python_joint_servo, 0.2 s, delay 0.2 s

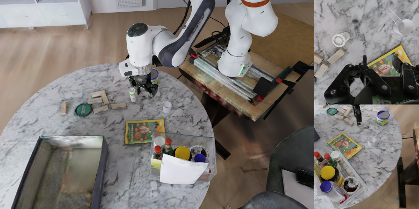R joints -3 17 -7 -119 4 136 -32, 575 -101 140, -2 0 -100, -32 95 1, 60. Camera 914 383 842, -39 -46 -80, -76 65 0
arm.servo_j([-0.048, 0.288, -0.130, -2.073, 0.067, 2.378, -0.562])
arm.gripper.move(0.060)

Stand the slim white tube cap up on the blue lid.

arm.servo_j([-0.127, 0.346, -0.155, -2.027, 0.102, 2.397, -0.662])
